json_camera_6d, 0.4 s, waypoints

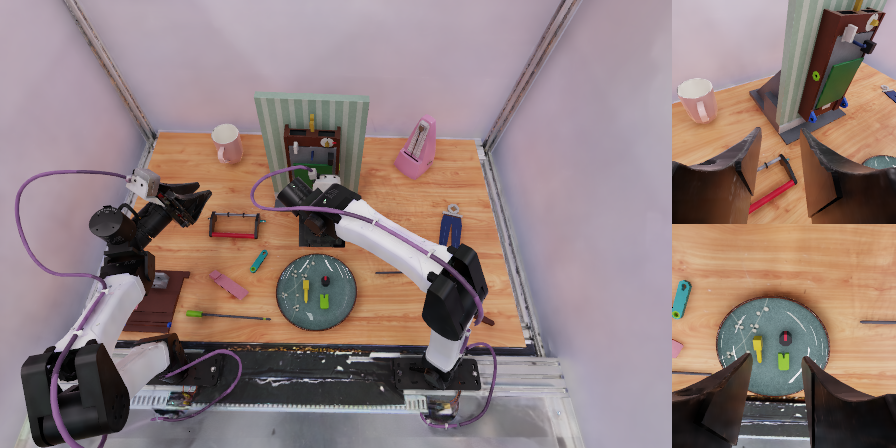R -33 40 843, -4 6 100, 100 1 3, 46. L -305 -77 792, 57 -74 36, 82 45 -35, 36. Camera 917, 2 -50 -86
{"right": {"position": [-0.033, 0.040, 0.843], "rotation": [0.012, -0.998, 0.059, 0.999, 0.014, 0.035], "gripper": 0.046}, "left": {"position": [-0.305, -0.077, 0.792], "rotation": [-0.102, -0.491, -0.865, 0.818, 0.454, -0.354], "gripper": 0.036}}

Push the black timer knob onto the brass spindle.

{"right": {"position": [-0.024, 0.091, 0.871], "rotation": [-0.015, -0.908, 0.418, 1.000, -0.005, 0.025], "gripper": 0.047}, "left": {"position": [-0.309, -0.065, 0.796], "rotation": [-0.007, -0.485, -0.875, 0.794, 0.529, -0.300], "gripper": 0.036}}
